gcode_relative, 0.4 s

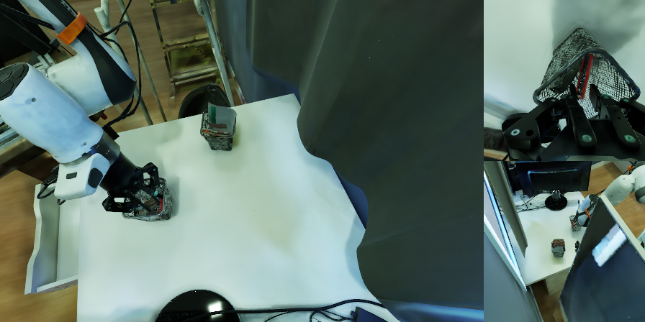R 541 218 92, 36 5 -93, -9 100 2, 25. Camera 801 272 628, -32 31 -89, 69 73 1

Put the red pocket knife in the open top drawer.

G91 G1 X1.0 Y-0.1 Z-4.2 A0.0 B0.0 C0.0 S24.1
